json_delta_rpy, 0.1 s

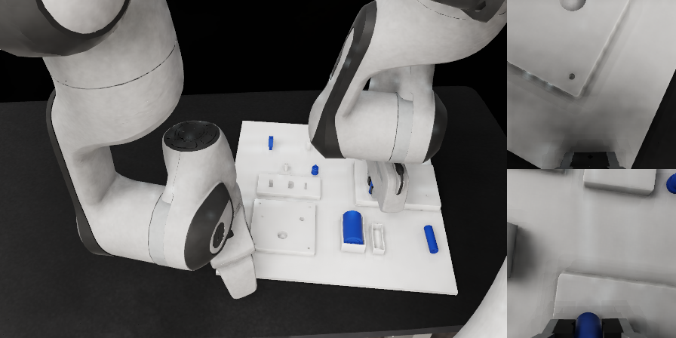R 480 -266 37, 0 0 -100, 100 -4 0, 15. L 360 7 18, 4 -11 -99, -96 -29 0, 0. Camera -121 3 710, 70 -6 -71, -8 -100 0

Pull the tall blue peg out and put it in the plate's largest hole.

{"right": {"position": {"x": -1.4, "y": 0.0, "z": 11.5}, "grip": 0.00}}
